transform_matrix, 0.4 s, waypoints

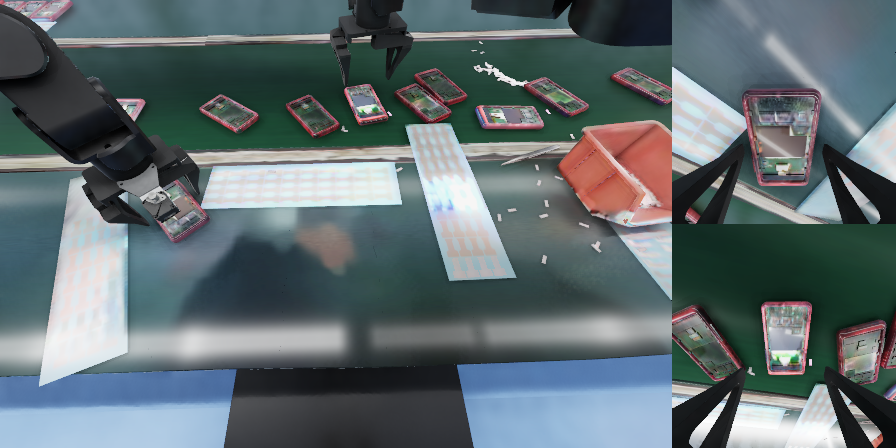R 722 -34 65, -1 0 -100, 26 -97 0, 86. L 452 296 17, 1 0 -100, -69 72 0, 85. Base. Camera 220 27 355, 50 0 -87, 0 -100 0
right matrix: 0.966 0.258 -0.011 0.722 0.258 -0.966 -0.004 -0.034 -0.012 0.001 -1.000 0.065; gripper: 0.086
left matrix: -0.721 -0.693 0.008 0.452 -0.693 0.721 0.003 0.296 -0.007 -0.003 -1.000 0.017; gripper: 0.085
base: 0.000 0.000 0.000

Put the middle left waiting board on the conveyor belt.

right matrix: 0.966 0.258 -0.011 0.722 0.258 -0.966 -0.004 -0.034 -0.012 0.001 -1.000 0.066
left matrix: -0.719 -0.695 0.007 0.452 -0.695 0.719 0.000 0.295 -0.005 -0.005 -1.000 0.017; gripper: 0.044
